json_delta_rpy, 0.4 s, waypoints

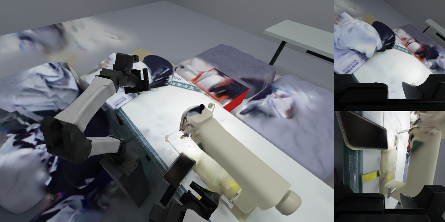R 72 -72 290, 82 -4 -57, 56 -7 82, 72. L 276 435 402, 74 20 -64, 47 -83 28, 74. Camera -118 -3 922, 53 38 -76, 60 -80 1

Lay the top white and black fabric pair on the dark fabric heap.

{"right": {"position": {"x": -0.2, "y": 0.9, "z": -0.5}, "rotation": {"roll": 0.3, "pitch": 0.1, "yaw": 0.0}, "grip": 1.00}, "left": {"position": {"x": -30.2, "y": 47.5, "z": -18.9}, "rotation": {"roll": -20.4, "pitch": -5.1, "yaw": 26.7}}}
